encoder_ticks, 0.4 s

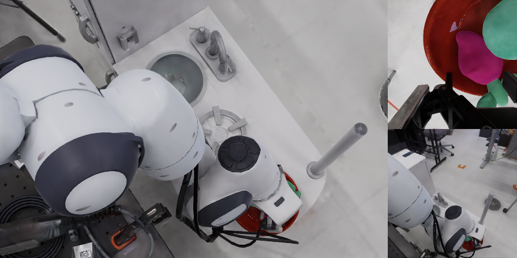R joints 3 83 -20 -90 4 185 36, 596 -226 89, 20 -33 -92, 63 77 -14, 64. Camera 373 -220 1232, 13 21 -97, 85 -53 0
2077,2990,1819,1023,2088,4148,2458,64

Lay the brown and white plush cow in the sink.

2101,2880,1831,900,2100,4129,2472,64
